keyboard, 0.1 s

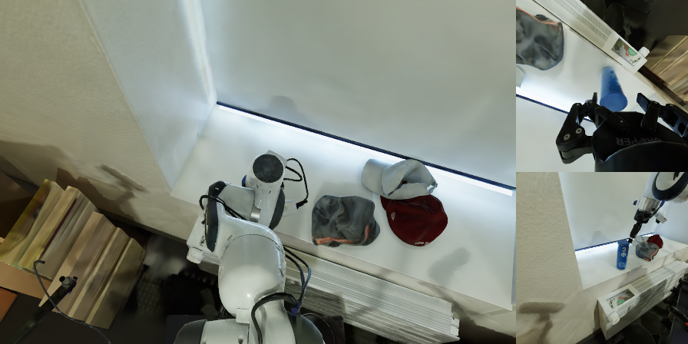R 4 1055 470, -7 97 24, -97 -1 -24, 88. Camera 1278, 1 89 46, 100 -1 0

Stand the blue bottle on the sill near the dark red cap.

> a1 f6 w4 x1
